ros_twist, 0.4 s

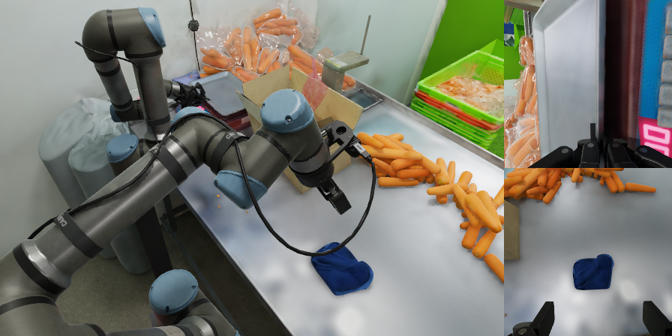R 376 -357 418, 48 1 -88, 0 -100 -2, 88. L 422 595 115, 82 12 -56, -55 -9 -83, 7. Camera -12 -742 991, 33 65 -69, 89 -45 0

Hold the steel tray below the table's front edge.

right_twist: {linear: {x: 0.000, y: 0.000, z: 0.000}, angular: {x: 0.00, y: 0.00, z: 0.00}}
right_gripper: {position: 0.088}
left_twist: {linear: {x: 0.000, y: 0.000, z: 0.032}, angular: {x: 0.02, y: -0.09, z: 0.00}}
left_gripper: {position: 0.000}
